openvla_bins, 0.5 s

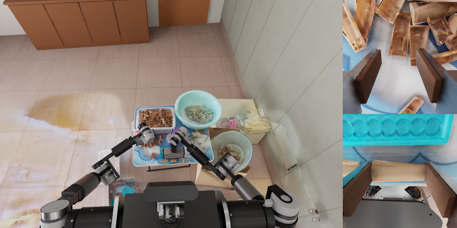R 13 330 1398, -1 57 82, 100 -5 5, 47. L -187 226 1444, -3 51 86, 92 -32 23, 34. Camera 1357, 1 -57 -82

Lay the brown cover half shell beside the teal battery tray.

128 131 131 128 128 128 142 128 136 141 128 128 128 118
